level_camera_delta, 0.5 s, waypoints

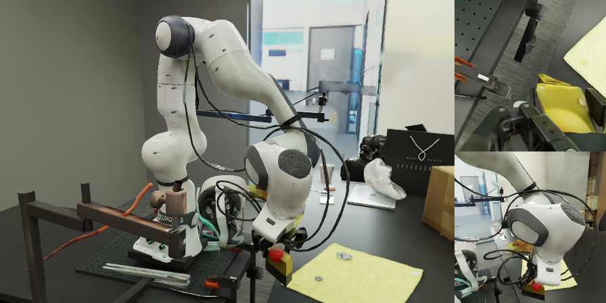R 128 466 879, -2 86 52, 100 -1 7, 54. Camera 613, 0 21 98, 100 0 0

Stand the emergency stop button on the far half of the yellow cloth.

R706513560501469503460
